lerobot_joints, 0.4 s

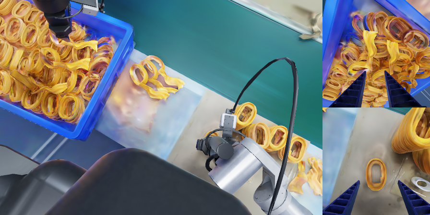R joints -33 -47 49 -130 -33 91 -35, 297 -134 71, 32 9 -94, 27 -96 0, 82. L joints -62 83 -52 -83 88 90 127, 379 435 206, -4 5 -100, -82 -57 0, 40. Camera 143 -3 870, 22 11 -97, 44 -90 0
{"right_j1.pos": -33.1, "right_j2.pos": -46.6, "right_j3.pos": 49.3, "right_j4.pos": -129.7, "right_j5.pos": -33.4, "right_j6.pos": 90.9, "right_j7.pos": -34.5, "right_grip.pos": 79, "left_j1.pos": -61.8, "left_j2.pos": 82.6, "left_j3.pos": -52.3, "left_j4.pos": -82.7, "left_j5.pos": 88.3, "left_j6.pos": 89.8, "left_j7.pos": 127.5, "left_grip.pos": 39}

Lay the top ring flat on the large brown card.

{"right_j1.pos": -34.9, "right_j2.pos": -53.5, "right_j3.pos": 40.4, "right_j4.pos": -139.3, "right_j5.pos": -44.2, "right_j6.pos": 96.8, "right_j7.pos": -33.2, "right_grip.pos": 79, "left_j1.pos": -61.8, "left_j2.pos": 82.6, "left_j3.pos": -52.3, "left_j4.pos": -82.7, "left_j5.pos": 88.3, "left_j6.pos": 89.8, "left_j7.pos": 127.5, "left_grip.pos": 39}
